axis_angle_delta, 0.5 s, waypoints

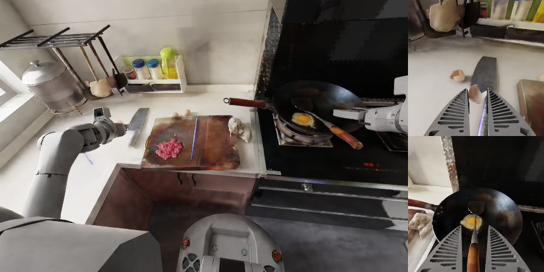R 509 -349 257, 78 13 -61, 17 -99 0, 53. L 549 558 91, 72 26 -65, 34 -94 0, 39. Base. Head 9 51. Camera 46 33 663, 63 15 -77, 13 -99 -9

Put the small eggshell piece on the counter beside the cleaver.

right position: 0.0 0.0 0.0; rotation: -0.16 -0.86 -0.48 0.1; gripper: 5.5
left position: 0.0 8.2 -1.9; rotation: 0.04 -0.01 1.00 4.7; gripper: 3.7
